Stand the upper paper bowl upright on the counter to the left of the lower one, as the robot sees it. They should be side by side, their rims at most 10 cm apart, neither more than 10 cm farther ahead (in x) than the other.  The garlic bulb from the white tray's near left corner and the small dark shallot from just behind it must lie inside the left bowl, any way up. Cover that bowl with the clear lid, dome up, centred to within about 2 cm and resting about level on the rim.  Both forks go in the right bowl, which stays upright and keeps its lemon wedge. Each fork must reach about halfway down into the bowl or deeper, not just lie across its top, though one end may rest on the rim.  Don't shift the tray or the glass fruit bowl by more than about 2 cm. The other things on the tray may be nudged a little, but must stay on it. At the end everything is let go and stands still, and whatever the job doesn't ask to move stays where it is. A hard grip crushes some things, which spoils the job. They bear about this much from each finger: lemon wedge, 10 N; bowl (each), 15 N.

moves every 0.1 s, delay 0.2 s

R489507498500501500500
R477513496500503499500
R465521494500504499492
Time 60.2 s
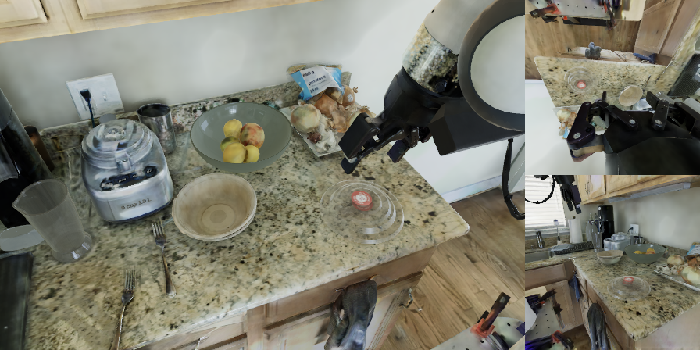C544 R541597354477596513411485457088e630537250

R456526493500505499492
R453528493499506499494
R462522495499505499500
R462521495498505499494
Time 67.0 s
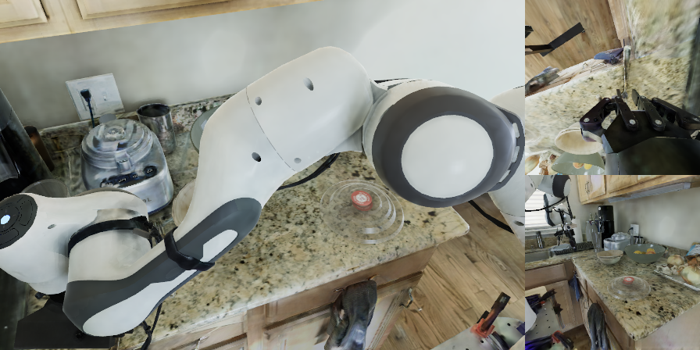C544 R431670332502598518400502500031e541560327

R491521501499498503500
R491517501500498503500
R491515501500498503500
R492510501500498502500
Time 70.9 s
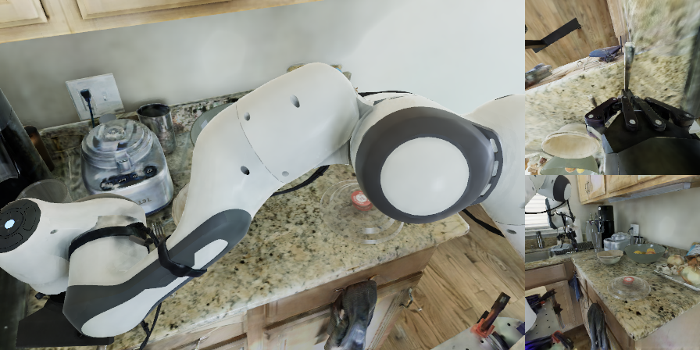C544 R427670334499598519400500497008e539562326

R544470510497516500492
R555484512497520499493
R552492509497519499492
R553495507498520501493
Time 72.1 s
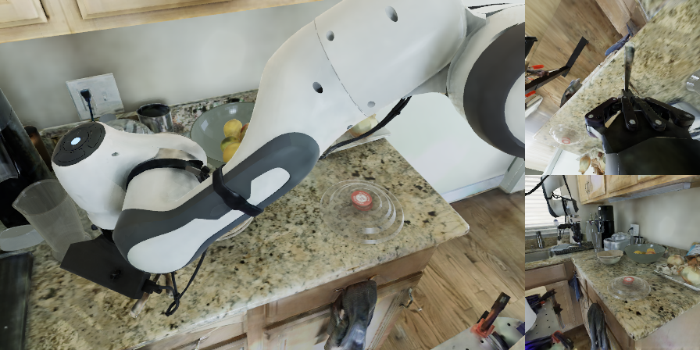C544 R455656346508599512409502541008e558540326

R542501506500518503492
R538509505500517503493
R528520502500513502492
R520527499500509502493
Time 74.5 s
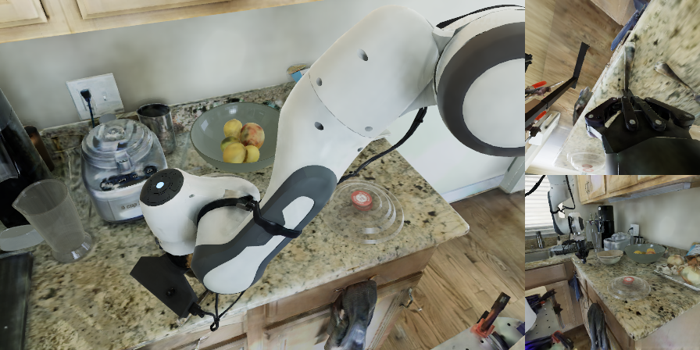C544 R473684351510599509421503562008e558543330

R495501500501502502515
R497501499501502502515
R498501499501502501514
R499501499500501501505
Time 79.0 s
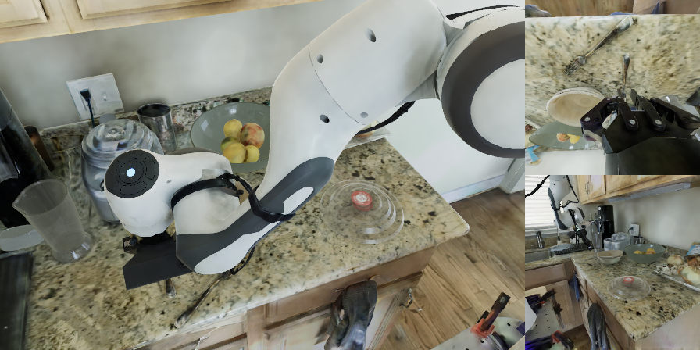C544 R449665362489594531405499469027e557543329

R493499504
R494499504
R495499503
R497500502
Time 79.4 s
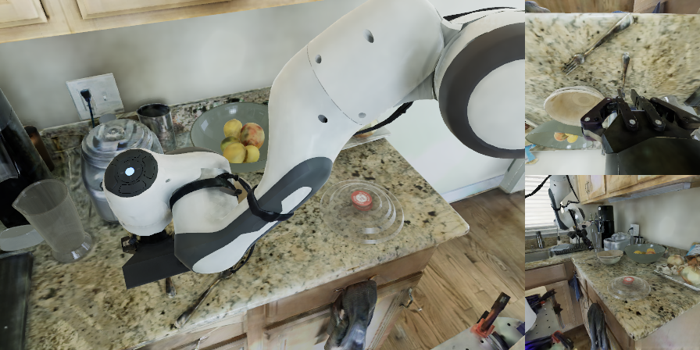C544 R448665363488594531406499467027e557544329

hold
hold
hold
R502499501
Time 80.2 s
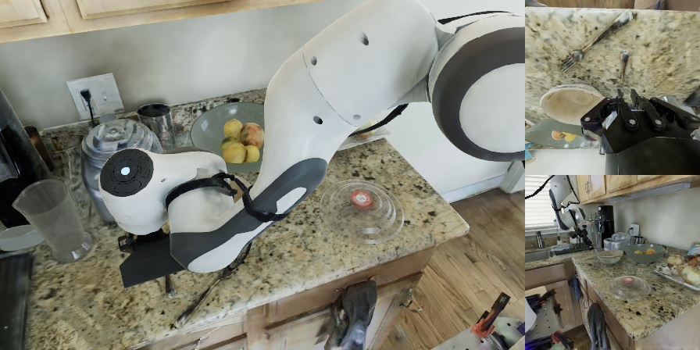C544 R447665364488594532406500466027e556545329

hold
R499510503
R497521506
R495532510
R492538511
R490533509
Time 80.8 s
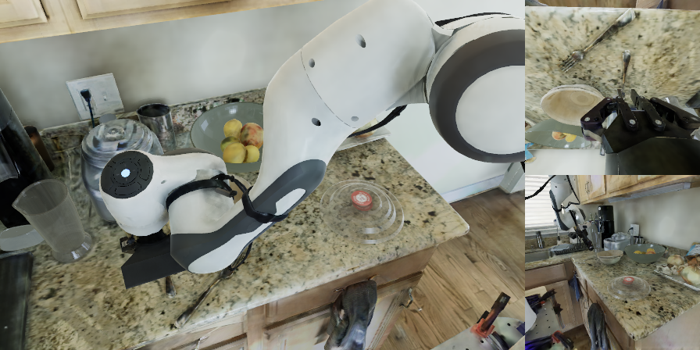C544 R448667365490594532406501466027e555546330

R488529507500501503500
R488523506500501504500
R488519505500501504500
R489516504500501504500
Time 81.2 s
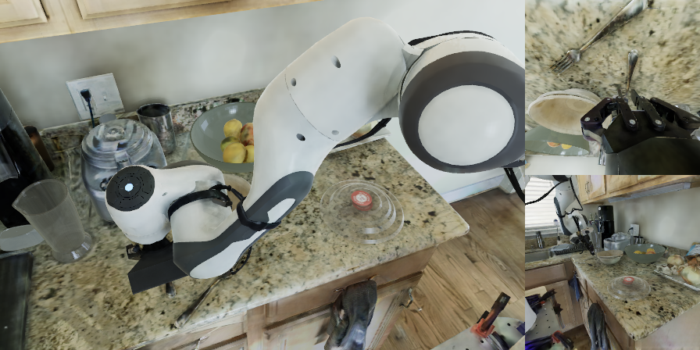C544 R447677367492594532406504465027e551551332

R490512503500502504500
R491511503500502504500
R492510503500501504500
R492511503500501504500
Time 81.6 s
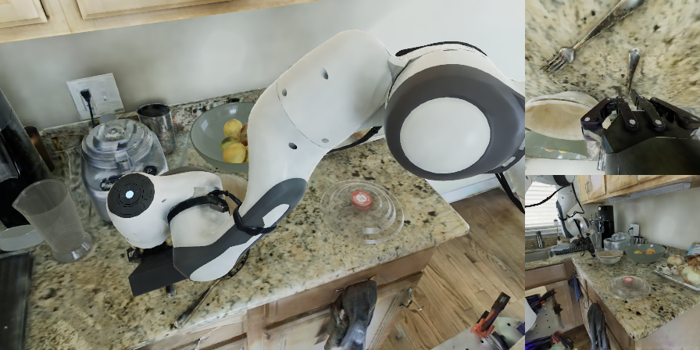C544 R446681369492594532406504465027e549554333

R492512503499501504500
R492511502499501504500
R493508501499501504500
R493505500500501504500
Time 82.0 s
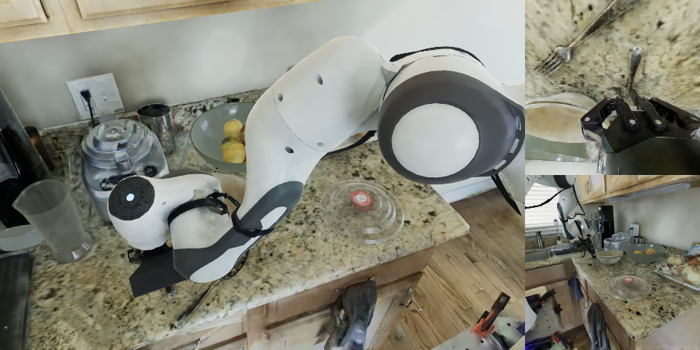C544 R446683370492594533406504465027e548556334

R493503500500501504500
R494502500500501504500
R494502500500501504500
R496503500500501503500
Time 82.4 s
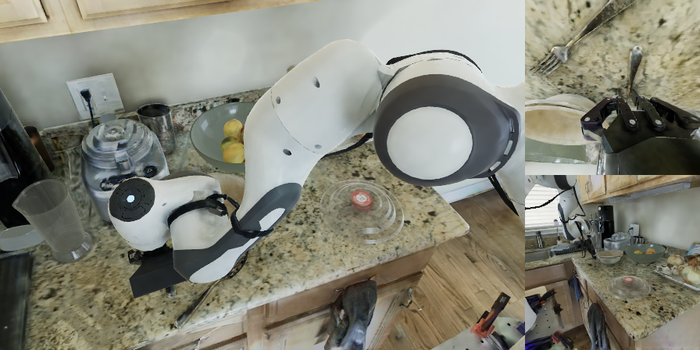C544 R445684370491594532406503465027e547557334

R498502499500501502473
R499501499500501501473
R500500499500500501476
R500499500500500500486
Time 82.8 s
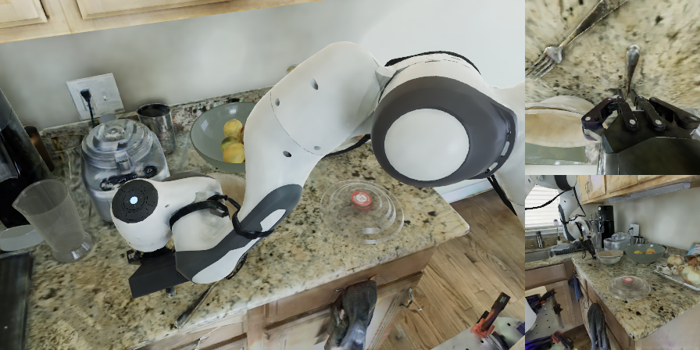C544 R444685370489594532406501466019e547557334

R501499500500500500493
R501499500500500500493
R501499500500500500493
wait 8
R501484500
R501468500
R501450499
R504438497
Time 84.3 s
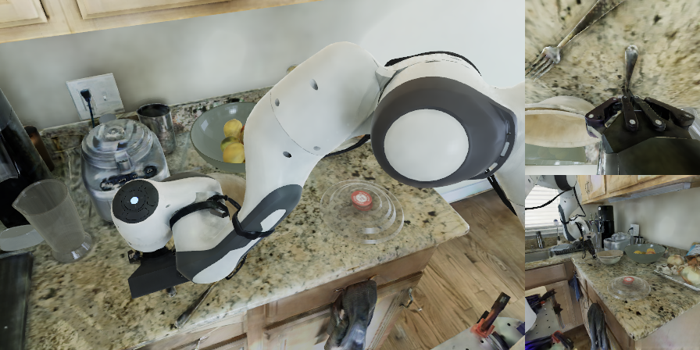C544 R443684370488594533406500466007e548557334

R509433495498499497493
R514432495498499496493
R530448496498499496493
R544464498498500495493
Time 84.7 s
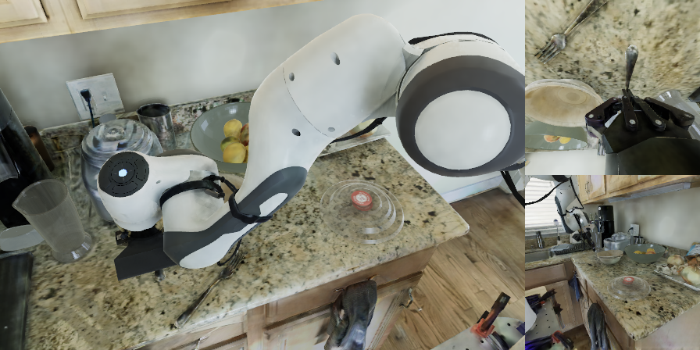C544 R440667371485593534406497467007e552550331

R553479498498500495493
R559490498497500495493
R559495497497499497493
R559497497497499498493
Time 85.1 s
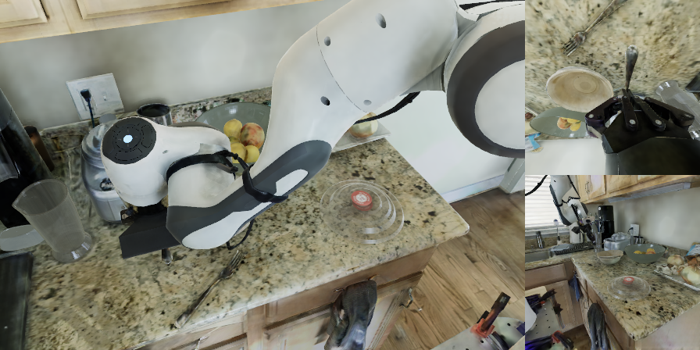C544 R448656373487593535405499469007e559541328

R547498495497499498493
R547497496
R547496496
R552496497498499499493
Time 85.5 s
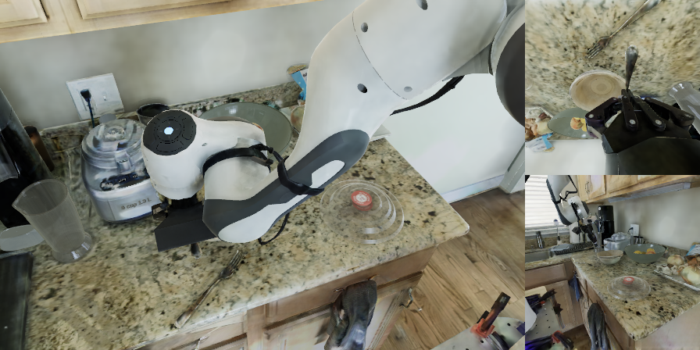C544 R463656375489593534405500470007e567535325

R543496497
R545496498
R547496499
R551496500499499499493
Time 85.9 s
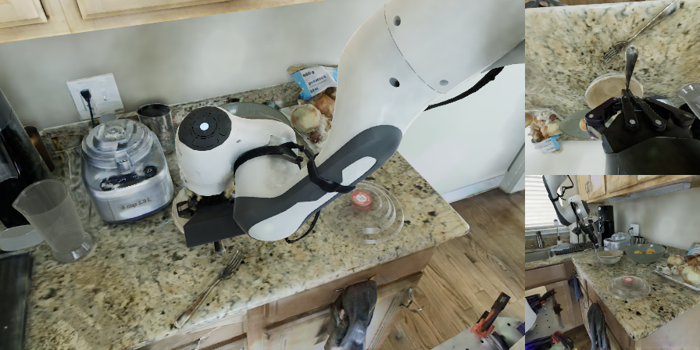C544 R474656377490594533404500471007e573530322

R543496500
R544495500
R545495500499499500493
R550496501
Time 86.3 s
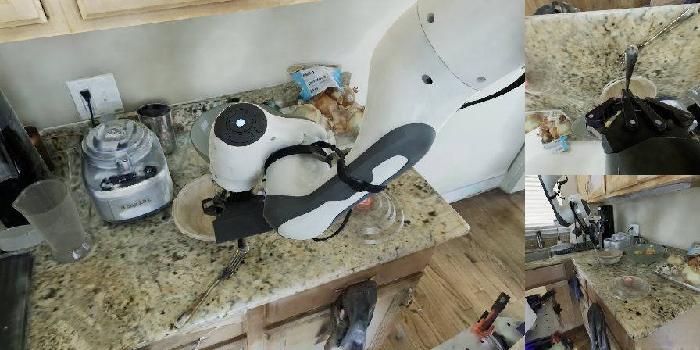C544 R486656379490594533404500472007e579526318

R542496501
R544496501500499499493
R545496501
R549497501
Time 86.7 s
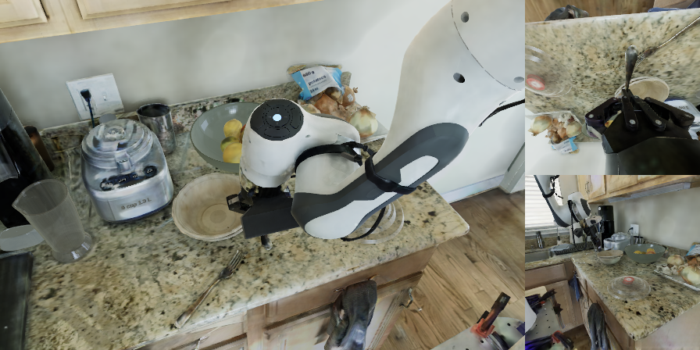C544 R498655381490594533404499473007e584524314

R540497501500499499493
R540502501
R540507501
R531518500
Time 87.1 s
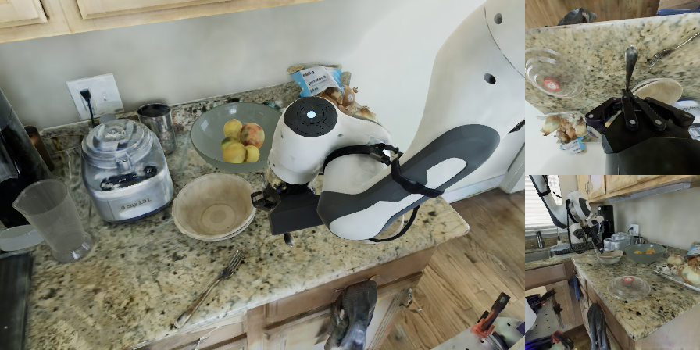C544 R510655382491594533403500474007e588522310

R522527501
R511533500
R503538500
R498541501
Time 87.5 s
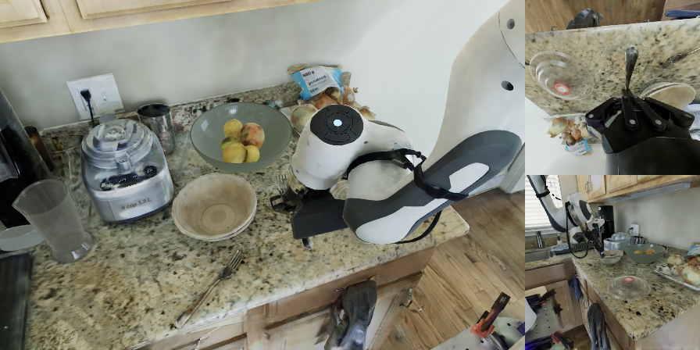C544 R519659383491594534404501473007e590522310

R495542504
R493531507
R491529507
R490526507
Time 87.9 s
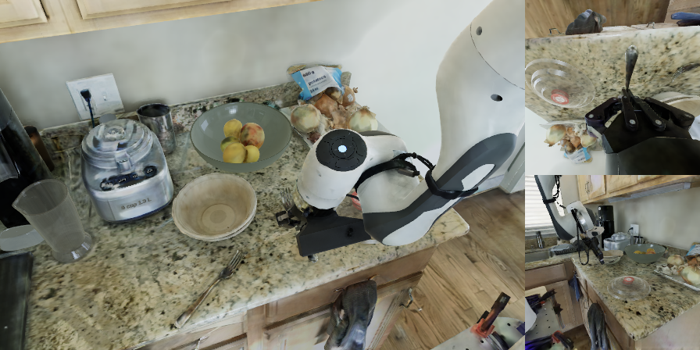C544 R522670381491594534404501473007e587524318

R490524506
R491520505
R491518505
R492515505
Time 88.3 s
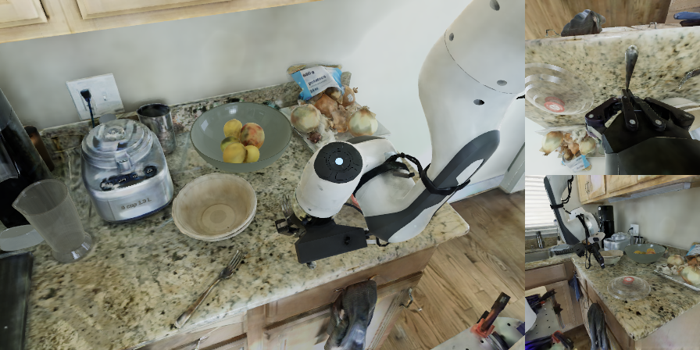C544 R522676382491594533404501473007e584527325

R492514506
R492514506
R492514505
R493514505
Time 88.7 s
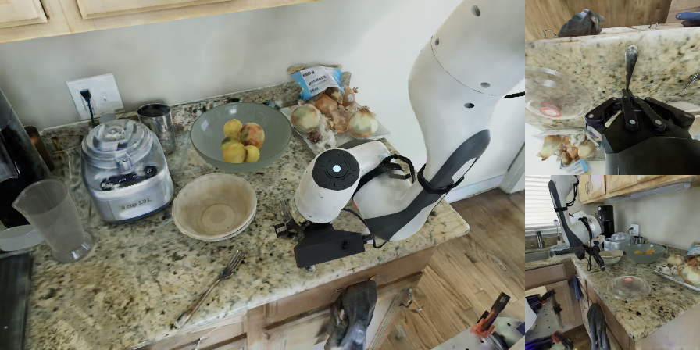C544 R522680382491594533404501473007e582529328

R493512505
R493509505
R492506505
R493504505
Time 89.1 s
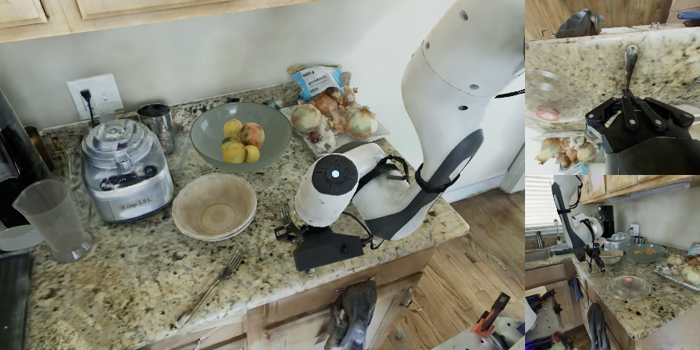C544 R522683382491594533404501473007e581531330

R493504505
R493503504500500501515
R494503504500500500515
R496503502500500500515
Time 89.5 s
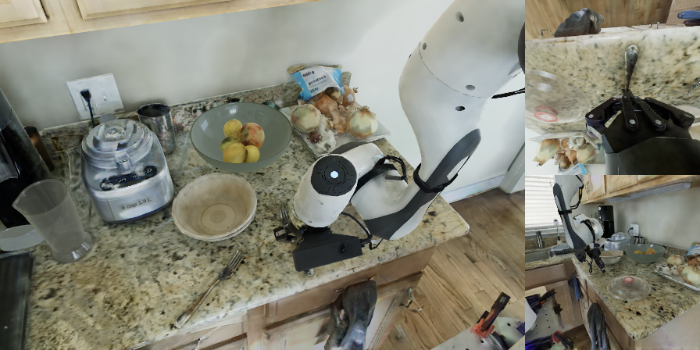C544 R521683382491594533404500473007e580531331

R498502501500500500506
hold
hold
hold
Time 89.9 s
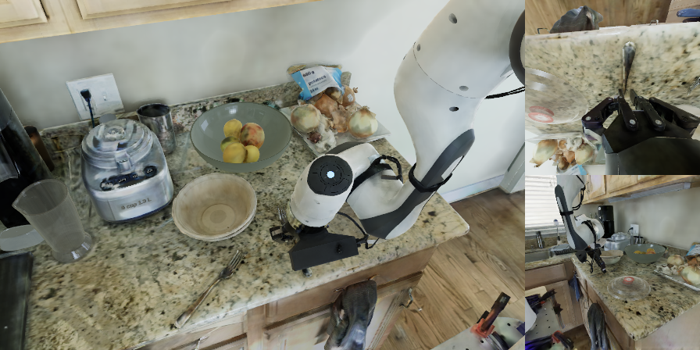C544 R519684383491594533404500473022e579532332

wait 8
R501485500
R501471500
R501452500
R502436497
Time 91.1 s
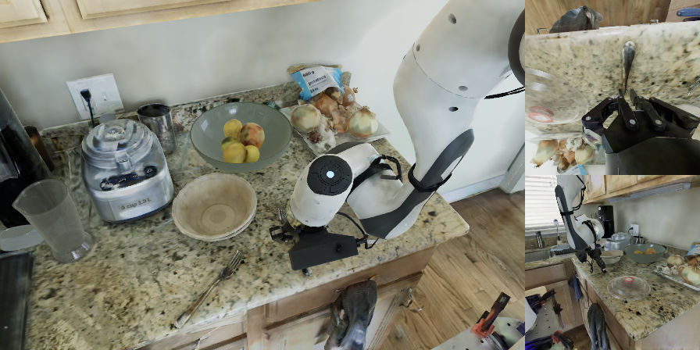C544 R519683383491594533404500474022e580532331

R501439499
R503447502
R505466502497501503500
R504481502493504509500
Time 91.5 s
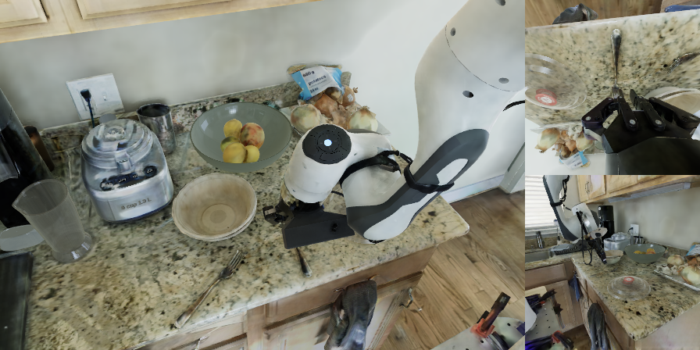C544 R515668385488594533403497474022e585526322

R503491503490506515500
R501495503492505514500
R502497503493504514500
R500497504495504512500
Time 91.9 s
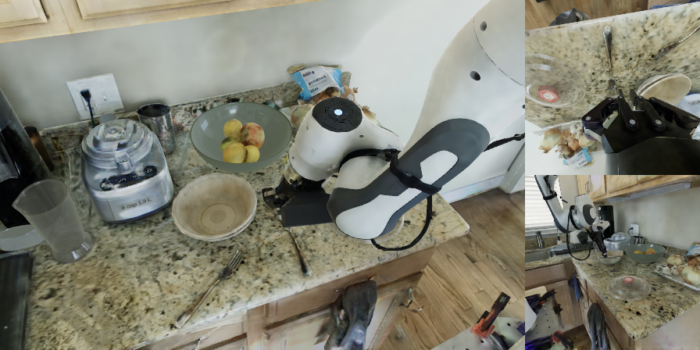C544 R513660387481594527403487480022e587523315

R501498503496503511500
R498497505494504514500
R498498507494504514500
R494498508495504513500
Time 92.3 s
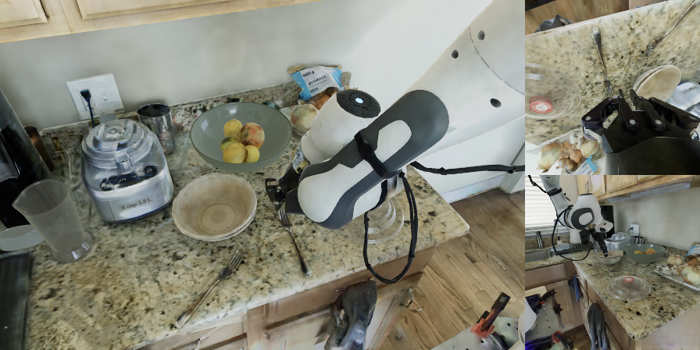C544 R512659388471593522405473488022e587523315

R489497511493505516500
R484498511491505517500
R483499511491504518500
R483499511492503517500
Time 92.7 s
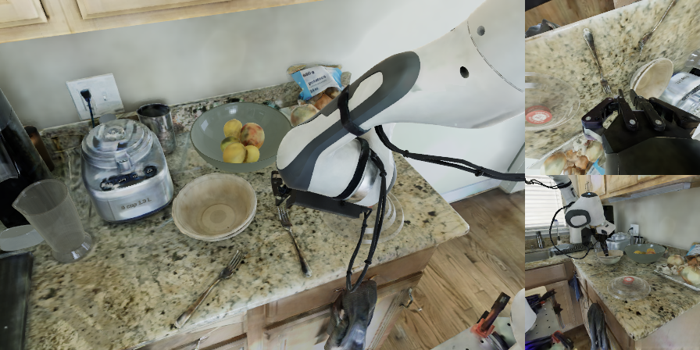C544 R512658389461590520408461497022e587523315

R485500508494502513500
R486500507495501512500
R485499505495502512500
R485498506494502513500
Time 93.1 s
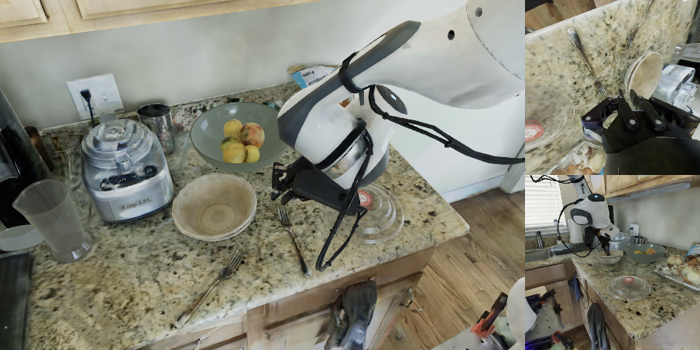C544 R509657392450585516414449505022e589524320

R486497507494503513500
R488498506496502511500
R491499504498501508500
R492499502499499505500
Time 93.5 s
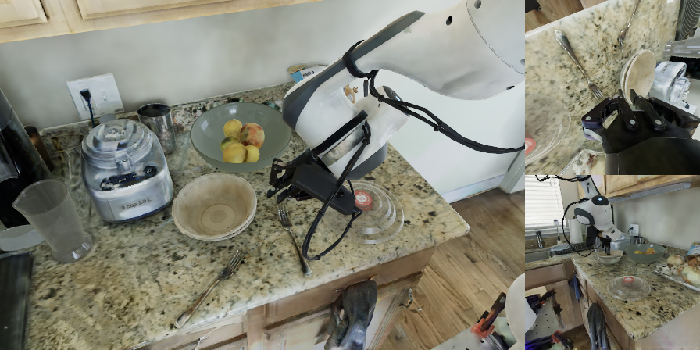C544 R507657393443581513419442511022e590525323

R493499500499499504500
R493498500499499504500
R494499500499499504500
R496499501500499503500
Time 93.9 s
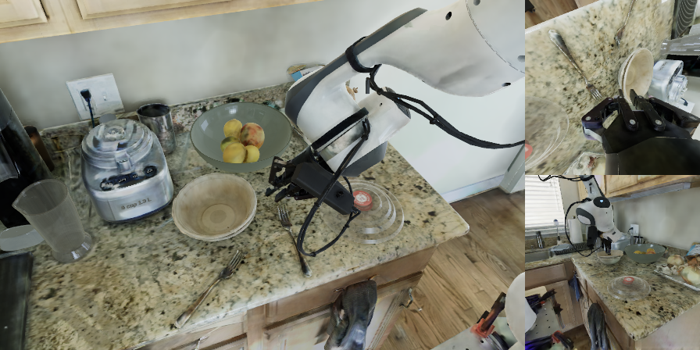C544 R506657394441580513421440512022e590525324

R498500501
hold
hold
hold
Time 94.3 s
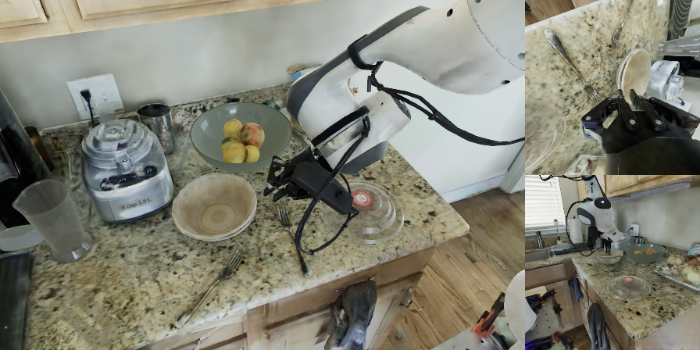C544 R505656394439578512423438512022e591526325

hold
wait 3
R494508501
R488516503
R488517503
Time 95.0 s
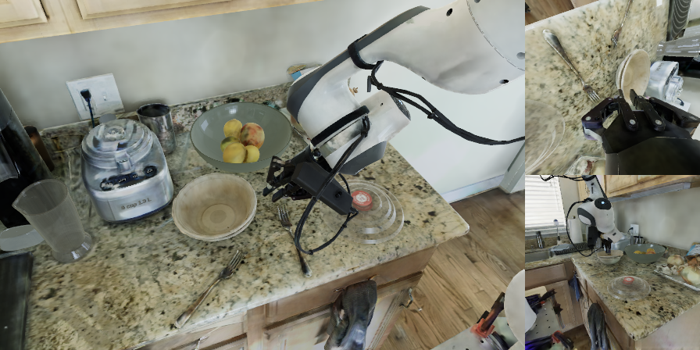C544 R504656394438578512423437512022e591526326

R486521504
R486522505
R487521506
R490518506
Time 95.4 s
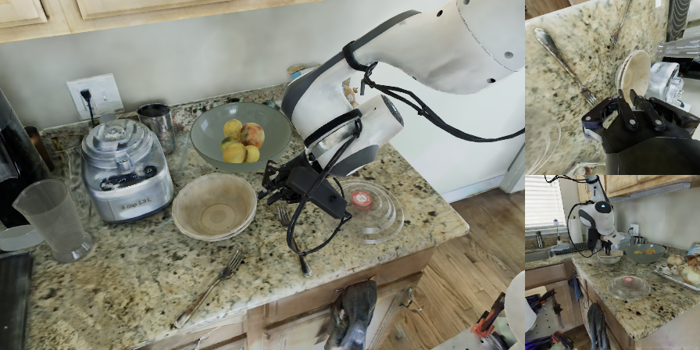C544 R501660394437577511424437512022e591528331

R493516506
R495515506
R496514506501501497500
R496514506501501497500
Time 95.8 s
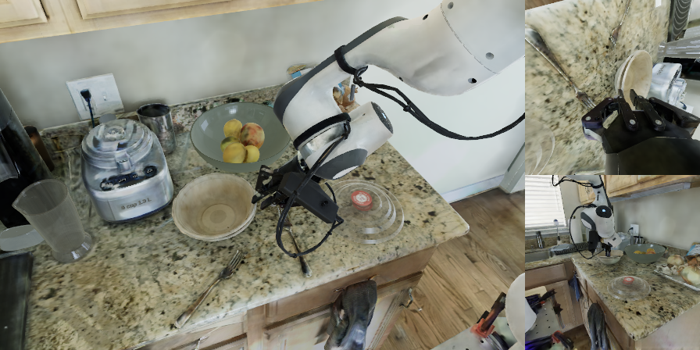C544 R498663394437577511424436512022e591532338

R496514505501501497500
R496514505501501497500
R498512505501501497500
R499510504501501497500
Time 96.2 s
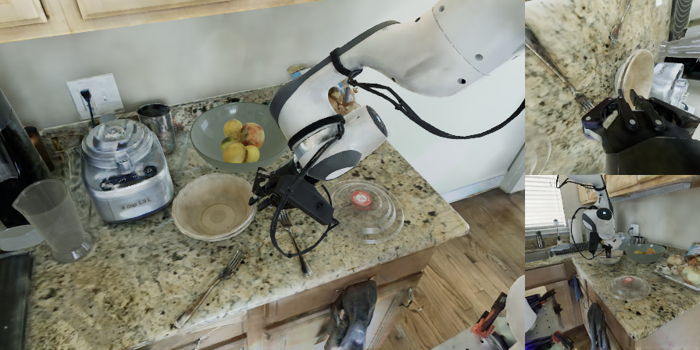C544 R496665394437577511424436512022e590534341

R501508504501501497500
R502507503501501497500
R503506503501501497500
R503506503501501496500
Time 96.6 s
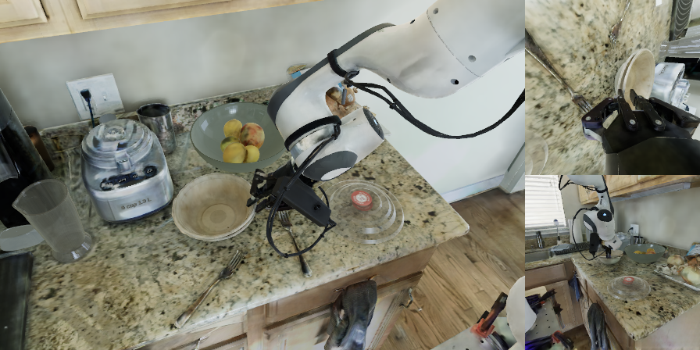C544 R495667395437577510424436512022e590536343

R502505502501501497500
R501503501
hold
hold
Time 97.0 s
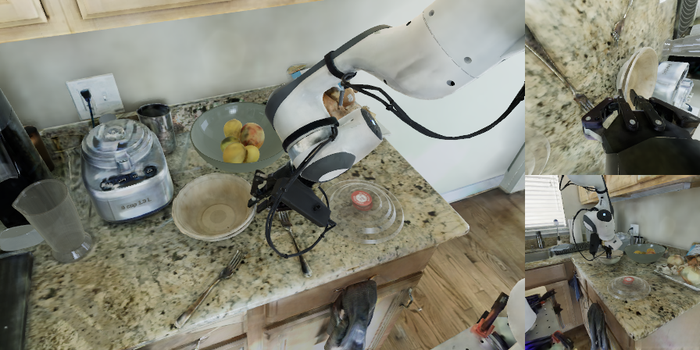C544 R495668395439578512423437512022e589536343

hold
hold
hold
R500499499500500500486
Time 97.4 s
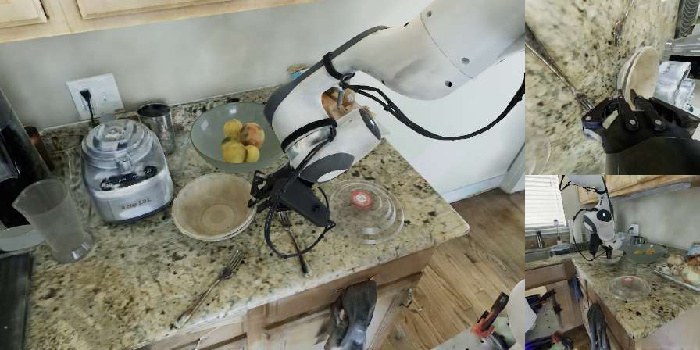C544 R496668396439578512422438512022e588536343

R500499500500500500486
R500499500500500500489
R500499499
R500499499
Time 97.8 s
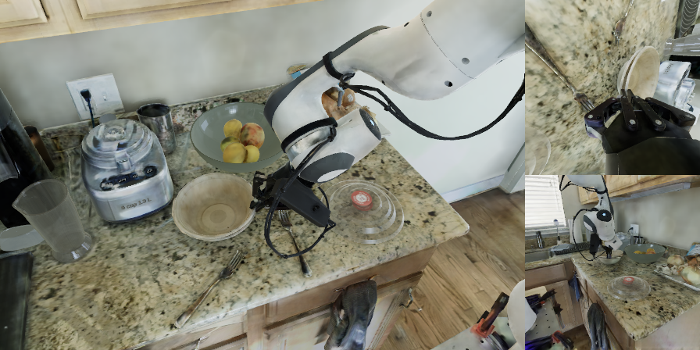C544 R496668396439578512422438512009e588536343

R500499499
R500499499
R500499499
R500499499
R500499499
R500499499
R500499499
R500499499
R500499500
R500500500
hold
R500500500500500500508
R500500500500500500508
R500500500500500500506
hold
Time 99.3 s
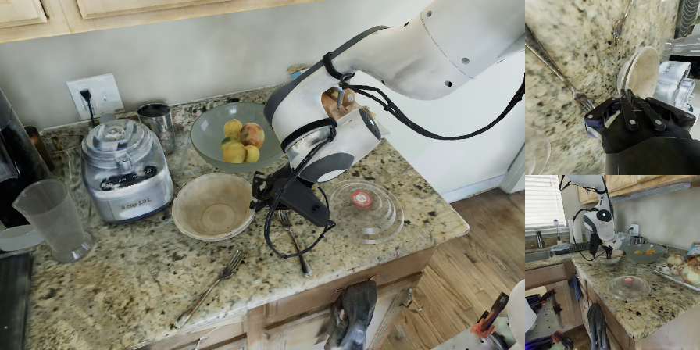C544 R495668396439578512422438512014e588536343

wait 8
R500500500500500500491
R500500500500500500491
R500500500500500500494
hold
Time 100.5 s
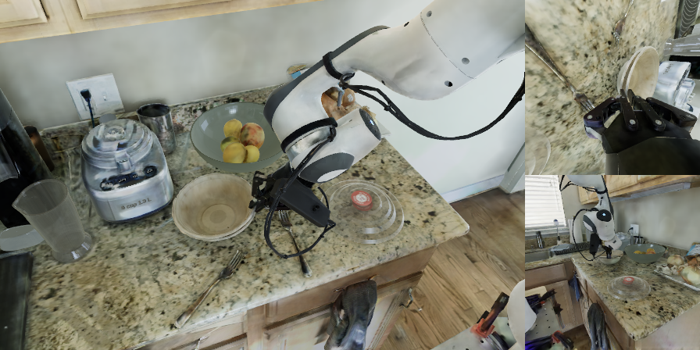C544 R495668396439578512422438512011e588536343

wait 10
R500492500
R500485500
R501473500499500502500
R502464498498499504500
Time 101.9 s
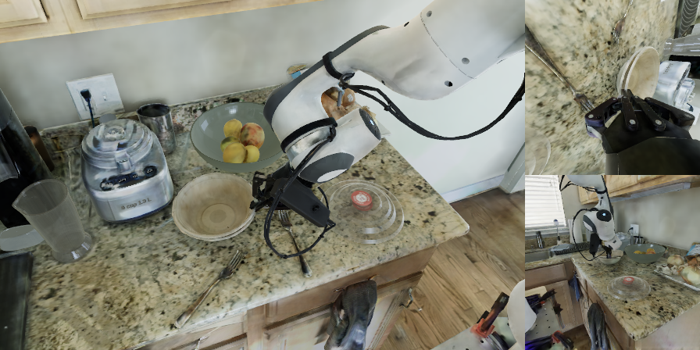C544 R495668396439578512423438512008e588536342

R503460495497498506500
R506459493497498506500
R507472491497498504500
R507484490498498502500
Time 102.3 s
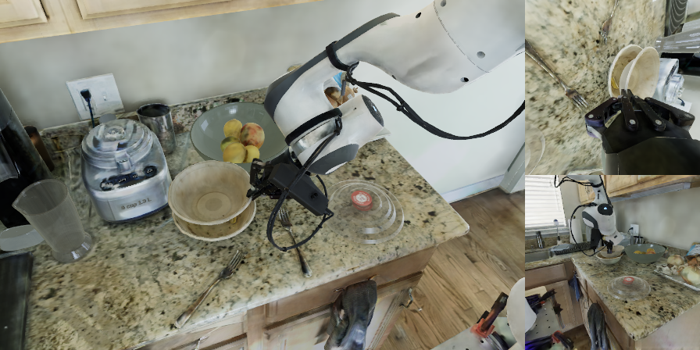C544 R494659398436576512426435514008e589532337

R506494489498497500500
R504499490498497500500
R503500492498497500500
R502499493498497501500
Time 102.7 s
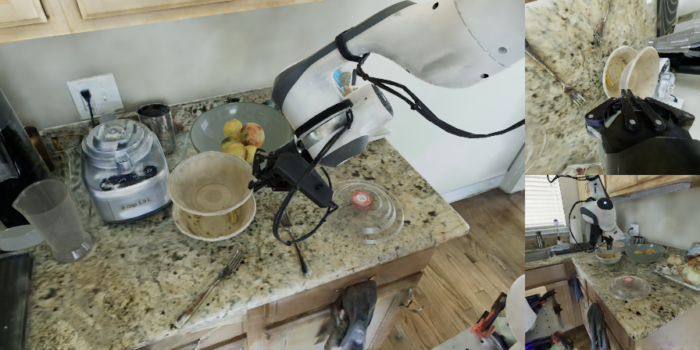C544 R495653397435575512427433515008e590528330

R502499495
R502498497
R501498498
hold
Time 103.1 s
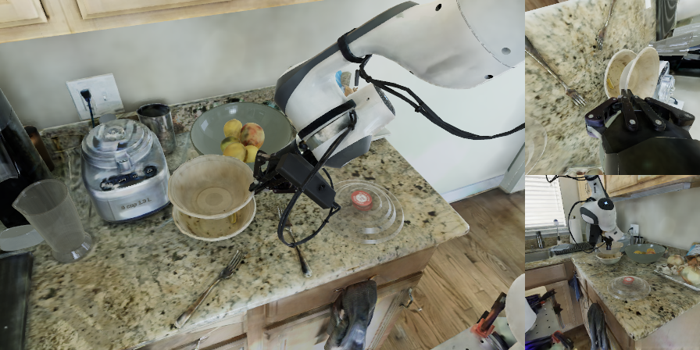C544 R495653396434575510427433514008e590528329

hold
hold
hold
hold
